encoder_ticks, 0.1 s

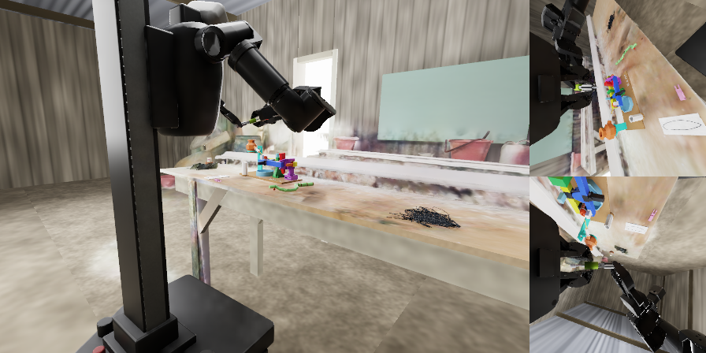R joints -27 -39 25 -105 44 -55 24, 399 25 290, 15 96 -23, -20 26 94, 19. L joints 75 102 70 -152 -69 -23 -40, 351 69 268, 55 -52 -65, 62 78 -9, 18. Camera -577 -840 258, 76 62 -18, 63 -77 0
1743,1603,2332,849,2553,1418,2315,19,2905,3214,2844,319,1261,1790,1596,18

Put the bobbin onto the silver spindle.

1743,1603,2332,849,2553,1418,2315,5,2903,3225,2847,326,1270,1793,1592,4
